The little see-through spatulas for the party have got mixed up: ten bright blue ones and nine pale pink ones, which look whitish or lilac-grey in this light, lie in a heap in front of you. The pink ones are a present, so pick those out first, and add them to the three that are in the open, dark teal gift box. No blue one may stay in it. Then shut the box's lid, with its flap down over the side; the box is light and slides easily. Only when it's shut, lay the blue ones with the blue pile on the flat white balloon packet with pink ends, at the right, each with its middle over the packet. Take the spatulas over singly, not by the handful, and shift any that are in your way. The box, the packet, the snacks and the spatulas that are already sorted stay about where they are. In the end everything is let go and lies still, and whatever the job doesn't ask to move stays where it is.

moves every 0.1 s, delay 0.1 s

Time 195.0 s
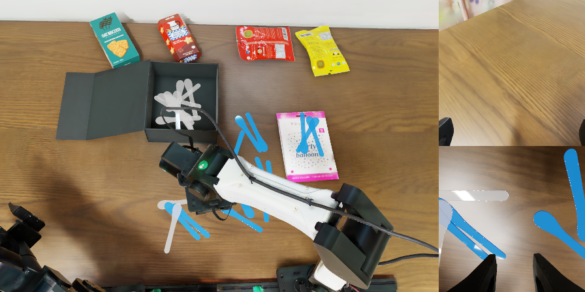C570 R510711294503600498599497516028 L400695281434546560567500574090

R457492482502519502500
R458492482502520502500
R458493481501521502500
R470492487501516502500
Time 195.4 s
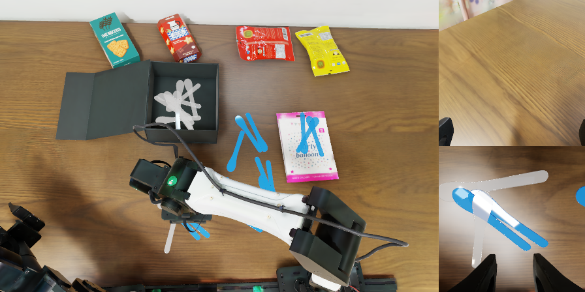C570 R498711288504600499600496498028 L400695281434546560567500574090

R472496488501514503500
R474498488501512502500
R473498487501509502500
R482502490501506503500
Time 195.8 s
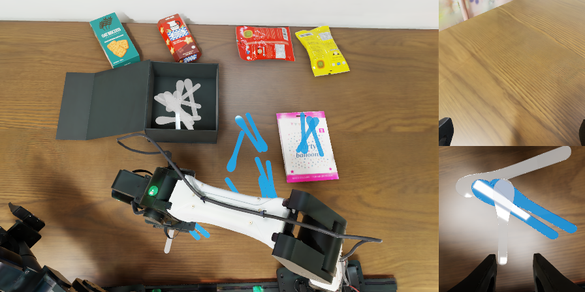C570 R491712284504600499599496484028 L400695281434546560567500574090

R490503493501503503500
R496505495
R502507493
R502506492
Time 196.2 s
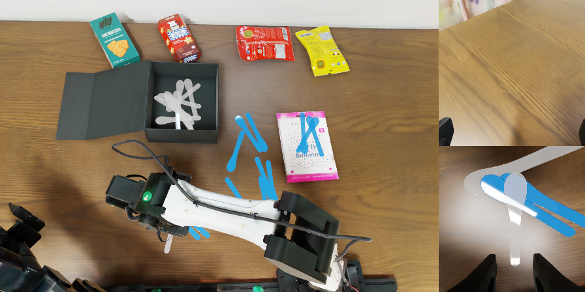C570 R489715284502600500598498479028 L400695281434546560567500574090

R502505493
R502505493
R502504493
R500501493
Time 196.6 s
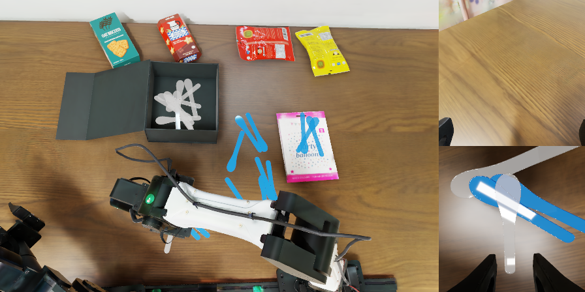C570 R491718283503600499598497479028 L400695281434546560567500574090

R498498494
R497496494
R497495494
R497495494
R497495494
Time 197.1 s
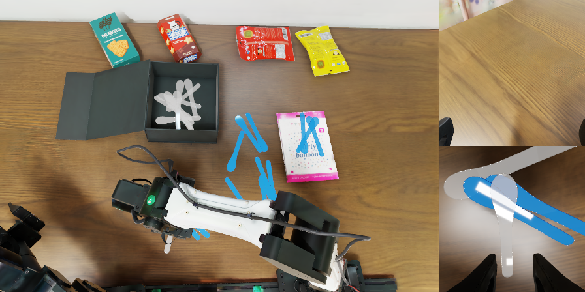C570 R491719283503600499598497479028 L400695281434546560567500574090

R497496495
R498496498
R499496499
R499496500
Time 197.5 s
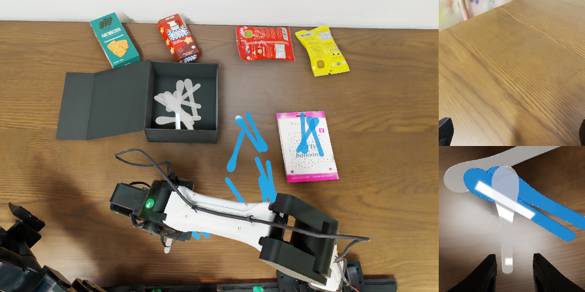C570 R491719281503600499598497480028 L400695281434546560567500574090

R499496500
R499496500
R499497500
hold
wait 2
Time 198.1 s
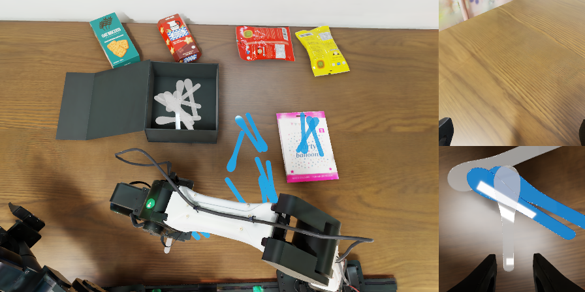C570 R490718282502600500598498480028 L400695281434546560567500574090

R500512503
R499525507
R502533505
R506537503499500496500
R509536501498500494500
